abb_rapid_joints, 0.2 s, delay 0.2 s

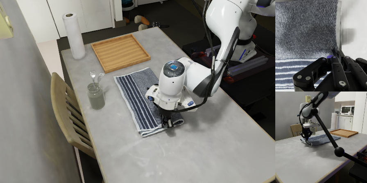R joints 25 48 -4 -87 4 135 29, 654 261 44, 0 0 -100, 19 98 0, 9. Camera 964 632 803, -28 -60 -75, -90 43 0
MoveAbsJ [25.2,48.0,-4.3,-87.2,3.8,135.0,29.2], vmax, fine, tool0;
g_MoveTo 9.3;

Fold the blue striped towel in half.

MoveAbsJ [23.0,33.2,-5.4,-95.2,2.9,128.7,23.2], vmax, fine, tool0;
g_MoveTo 0.1;
